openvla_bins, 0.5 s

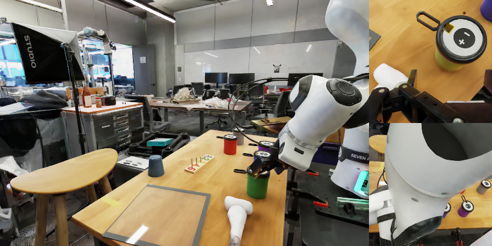R 264 168 615, -15 68 72, 96 -8 28, 82. Camera 426, -1 -97 -23

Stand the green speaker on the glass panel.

139 125 136 146 113 132 255
